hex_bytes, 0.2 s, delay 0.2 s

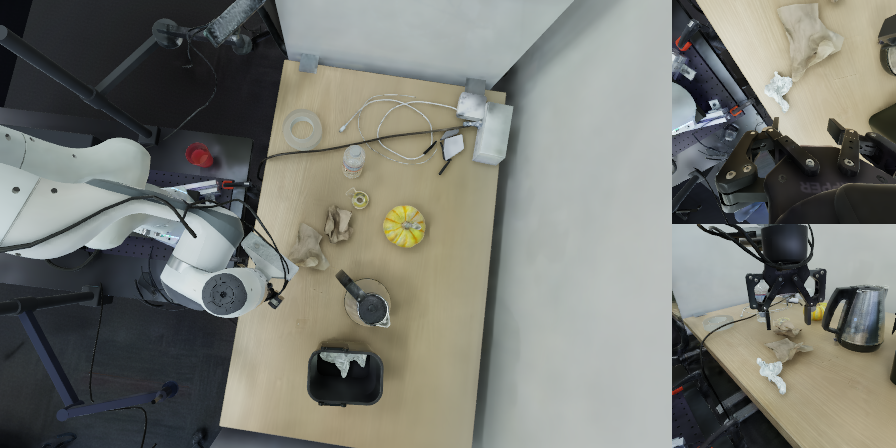R -186 905 -61, -1 100 -1, 79 0 -61, 76. Camera 1058, 1 99 11, 100 -1 0

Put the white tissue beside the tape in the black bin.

816795925802818864217
